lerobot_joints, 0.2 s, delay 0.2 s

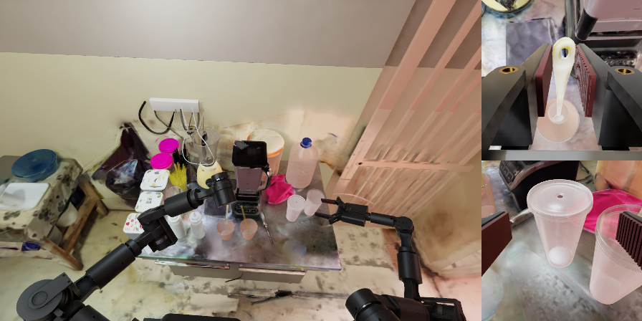R joints -108 48 131 -78 122 79 -78, 580 -438 202, 43 79 -43, 88 -47 2, 83. L joints 0 100 -54 -59 -29 109 -68, 578 17 299, 47 -2 -88, -3 -100 0, 19. Camera -73 -65 1228, 68 3 -74, 6 -100 2
{"right_j1.pos": -108.0, "right_j2.pos": 47.8, "right_j3.pos": 131.5, "right_j4.pos": -78.2, "right_j5.pos": 121.7, "right_j6.pos": 79.3, "right_j7.pos": -78.5, "right_grip.pos": 97, "left_j1.pos": 0.4, "left_j2.pos": 100.3, "left_j3.pos": -53.5, "left_j4.pos": -59.4, "left_j5.pos": -29.3, "left_j6.pos": 108.8, "left_j7.pos": -67.7, "left_grip.pos": 22}

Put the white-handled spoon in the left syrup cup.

{"right_j1.pos": -108.0, "right_j2.pos": 47.8, "right_j3.pos": 131.5, "right_j4.pos": -78.2, "right_j5.pos": 121.7, "right_j6.pos": 79.3, "right_j7.pos": -78.5, "right_grip.pos": 99, "left_j1.pos": 3.2, "left_j2.pos": 100.6, "left_j3.pos": -52.4, "left_j4.pos": -60.0, "left_j5.pos": -28.6, "left_j6.pos": 107.6, "left_j7.pos": -68.6, "left_grip.pos": 0}
